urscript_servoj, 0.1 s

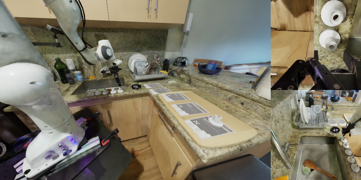R joints -6 -6 24 -150 -17 150 65, 445 116 248, 17 -14 -97, 57 82 -2, 51. Camera 41 -440 534, 66 60 -46, 66 -75 -2
servoj([-0.1066, -0.1102, 0.4209, -2.6176, -0.2905, 2.6203, 1.1372])
rq_move(102)

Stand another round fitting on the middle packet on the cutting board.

servoj([-0.1242, -0.0412, 0.4246, -2.6255, -0.3644, 2.6963, 1.2053])
rq_move(100)
